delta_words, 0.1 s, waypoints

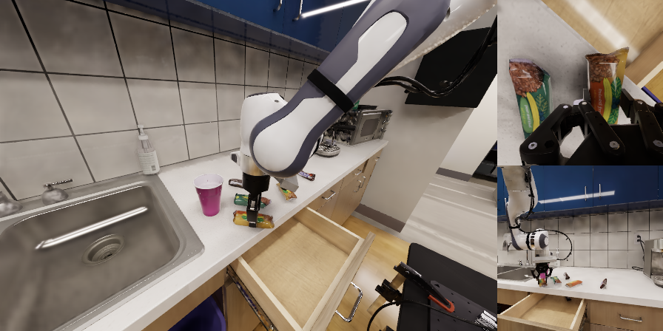R 26 347 366, 0 100 0, -16 0 -99, 43. Camera 553, 1 42 91, 100 -3 0

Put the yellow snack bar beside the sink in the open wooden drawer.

R right 3 up 16 near 3 cw 1 close 41
